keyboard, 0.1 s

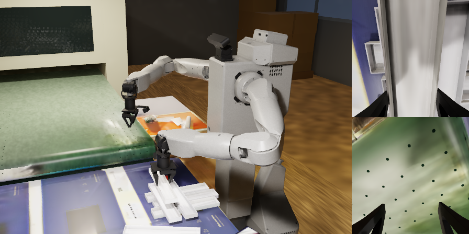R -249 743 1931, 0 100 0, -18 0 -98, 62. L -57 846 1467, -2 100 8, 95 0 30, 54. Base. Camera 936, 0 34 94, 100 0 0

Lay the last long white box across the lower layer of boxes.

R> x1 L> d13 s1 x3
